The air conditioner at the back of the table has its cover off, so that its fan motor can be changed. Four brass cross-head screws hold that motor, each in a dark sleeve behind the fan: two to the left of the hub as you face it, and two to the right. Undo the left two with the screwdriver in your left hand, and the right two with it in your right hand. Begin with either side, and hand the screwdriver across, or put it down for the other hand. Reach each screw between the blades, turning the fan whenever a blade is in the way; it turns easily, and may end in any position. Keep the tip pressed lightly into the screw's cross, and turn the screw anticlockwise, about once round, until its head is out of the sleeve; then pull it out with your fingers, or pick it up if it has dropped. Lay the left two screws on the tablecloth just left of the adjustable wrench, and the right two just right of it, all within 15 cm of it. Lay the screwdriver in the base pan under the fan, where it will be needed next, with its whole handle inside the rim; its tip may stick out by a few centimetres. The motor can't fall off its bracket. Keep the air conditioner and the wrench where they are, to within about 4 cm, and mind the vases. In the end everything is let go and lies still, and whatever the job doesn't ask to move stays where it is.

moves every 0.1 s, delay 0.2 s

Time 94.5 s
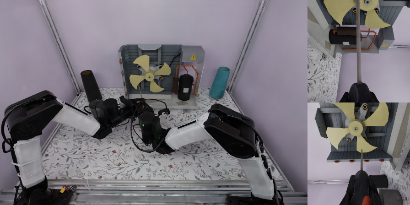C540 R490621387484501599500600499028 L491621395570501572500400502041

R502501500 L494502506499496501500
R502501500 L494503506499496501500
R502501500 L494503506499496501500
R502501500 L494502506499496501500
R502501500 L495502505499496501500
R502501500 L485503494499497501500
R502501500 L475503483
R502501500 L472500478
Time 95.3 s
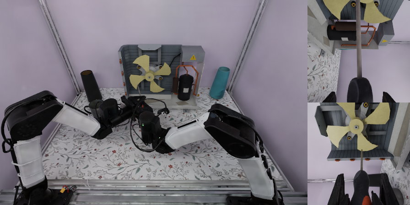C540 R490620387483500598500600500028 L492621394572501570500400501060

R502499500 L469491474502500500500
R503499501 L468485475505501500500
R503499501 L471481478506501500500
R502499501 L478476490512503504500
L486474501517504509500
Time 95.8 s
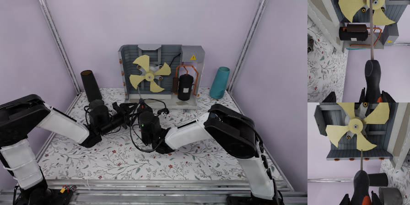C540 R489620386482501598500600499028 L481626385570507571505400505060

R516506502501505500490 L491478509520505514500
R530511504501509500490 L493481511520506518500
R529512504501509500490 L498483508516506514500
R537513506500512500490 L500478509516506513500
R542509509501515502490 L501476509517507512500
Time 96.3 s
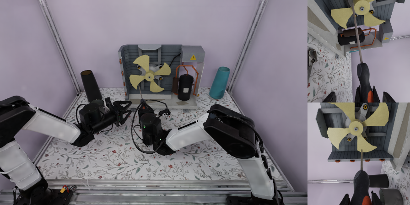C540 R492622386485500599500600500028 L474622386570505571519402489060

R541510508501515502490 L500478510515506511500
R542510510501515502490 L498476513517506513500
R540509512502515502490 L498475514519507516500
R531508518501511501490 L497473516521507518500
R523508523500508501490 L496471517523507519500
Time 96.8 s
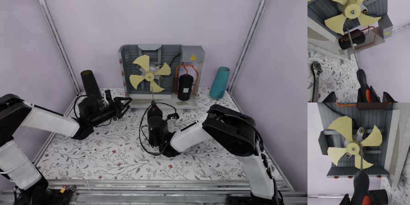C540 R504625388499498600498600502028 L473619390573507568533410473060

R513509522499504499490 L496473516523508520500
R506507519 L497475514523508521500
R500503514 L497475514522508521500
R496501511 L496476515522508521500
R496501510 L496477515522508521500
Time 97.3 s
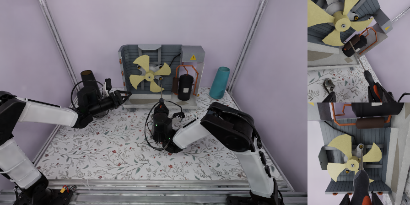C540 R513627395509498600498600503028 L471613398575509566551429452060

R496503509 L495478516522508521500
R497504508 L496481516521508522500
R497504507 L496484516521507522500
R497504506 L496488516519507521500
R497504506 L496494514516506519500
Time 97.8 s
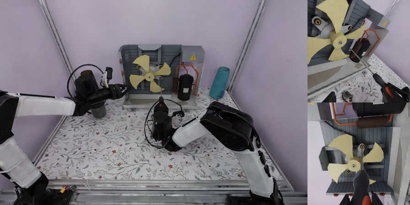C540 R512626396509497600496600503028 L469605405577511563561458433060

R497504505 L497498513512506517500
R498505503 L498499508508505512500
R499504501 L499497507507504510500
L499497507506504508500
L498495509507504508500
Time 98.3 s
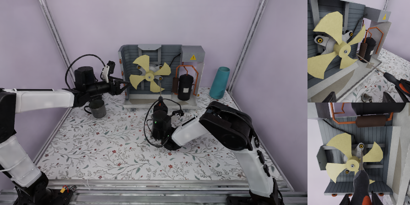C540 R512627398508498600498600502028 L468602409577516562564484425060

L497493510508504508500
L497493510507504508500
L498494507505503506500
L500496504503503503500
L500498502
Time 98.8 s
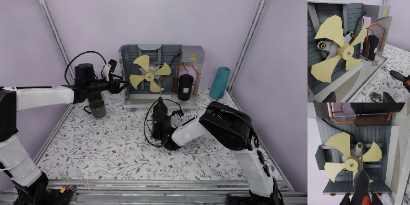C540 R511628398508498600498600502028 L467601412576518562563497423060

L500498502
L500498502
L500498502
L500498502
L500497501
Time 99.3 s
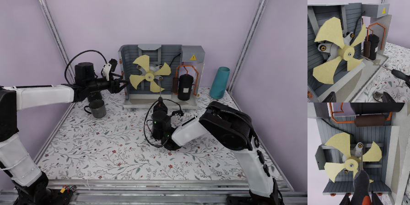C540 R511628398508498600498600502028 L467601412577519561562500422060

L500497500
L500498500
hold
hold
hold
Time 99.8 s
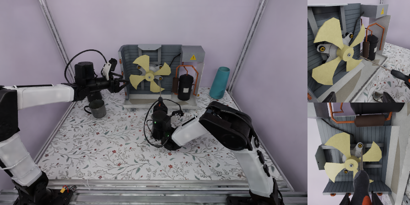C540 R511628398508498600498600502028 L467600413578519560561500421060

hold
R501498503
R501497506
R502495510
R502494514
R501494516
R499497516
R497501511
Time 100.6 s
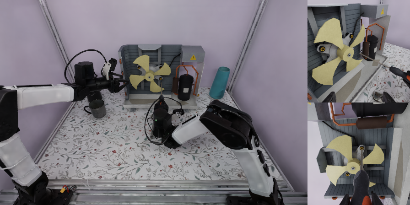C540 R513626401509497600497600503028 L467600413578519560561500421060

R496503510498498498490
R495506509498498498490
R495506508498498498490
R496506509498498498490
R497506509498498498490
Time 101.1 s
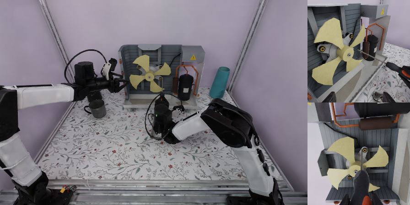C540 R514624405510497599495600504028 L467600413578519560561500421060

R496505509499498498490
R496504509499498498490
R496504507499498498490
R496504505499498498490
R496503504498498498490
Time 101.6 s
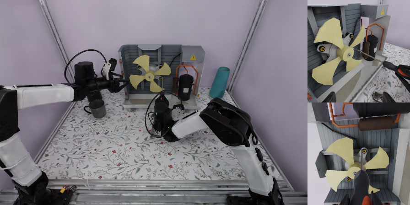C540 R514625407510497599496600503028 L467600413578519560561500421060

R496504503498498498490
R496504503498498498490
R497503502
R497502502
R498502501
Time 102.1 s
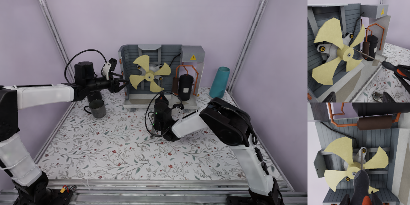C540 R513625408509498600496600503028 L467600413578519560561500421060

R499502501
hold
hold
hold
hold
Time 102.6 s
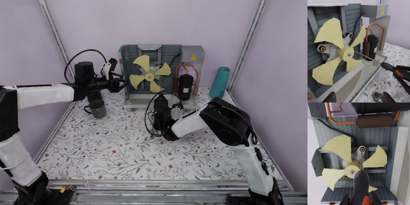C540 R513626408508499600497600502028 L467600413578519560561500421060

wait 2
R499499500
R498500500501499500490
R501500501
R504500503501500500490
R505498503
R504498503
R503499502
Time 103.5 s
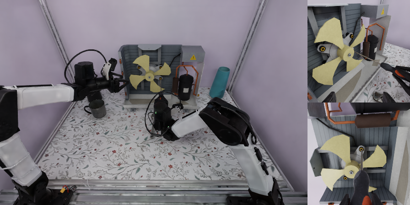C540 R513626409507499600498600501028 L467600413578519560561500421060

R503499502
R503499502
R502499501
R502499501
R503498501
R503499501
R503498501
R502499501
hold
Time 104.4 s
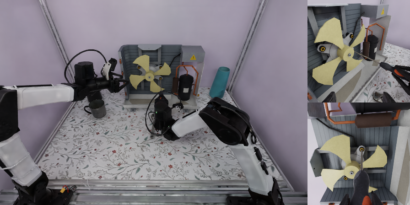C540 R513626410506498600497600502028 L467600413578519560561500421060

hold
hold
hold
hold
hold
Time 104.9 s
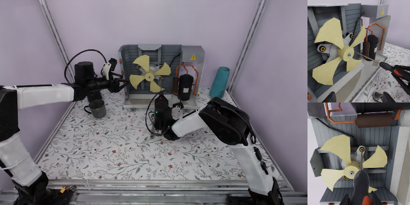C540 R513626410506498600498600502028 L467600413578519560561500421060

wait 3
R501499502500499500490
R502499504500498500490
R501499504500497477490
R501499503500496453490
R500499501500495433490
R501500501500495422490
R501500501500494417490
R501500501500493414490
R501500501499493412490
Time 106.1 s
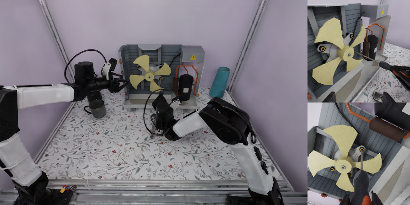C540 R513626410503496600551586502028 L467600413578519560561500421060

R501500500499492410490
R500500500498492408490
R500500501497492408490
R499501501496492407490
R500502500496492408490
